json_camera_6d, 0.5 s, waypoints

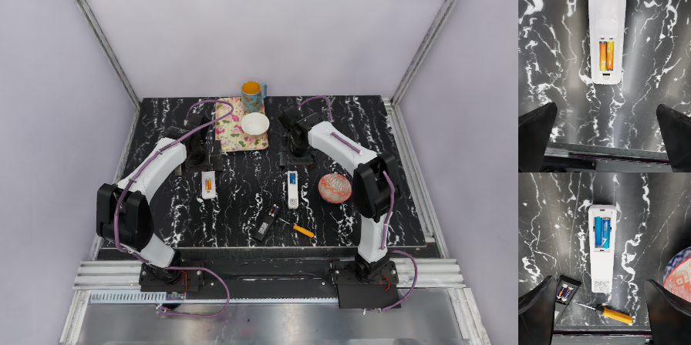R 127 -18 988, 1 27 96, 100 1 -2, 85. L -192 -2 957, -3 18 98, 99 -12 5, 100. Camera 958, -1 -50 -86
{"right": {"position": [0.127, -0.018, 0.988], "rotation": [0.013, -0.962, 0.271, 1.000, 0.009, -0.017], "gripper": 0.085}, "left": {"position": [-0.192, -0.002, 0.957], "rotation": [-0.127, -0.977, 0.172, 0.991, -0.119, 0.053], "gripper": 0.100}}

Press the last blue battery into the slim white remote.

{"right": {"position": [0.127, -0.027, 0.969], "rotation": [0.026, -0.985, 0.173, 0.999, 0.021, -0.031], "gripper": 0.101}, "left": {"position": [-0.192, -0.002, 0.957], "rotation": [-0.127, -0.977, 0.171, 0.991, -0.119, 0.054], "gripper": 0.101}}
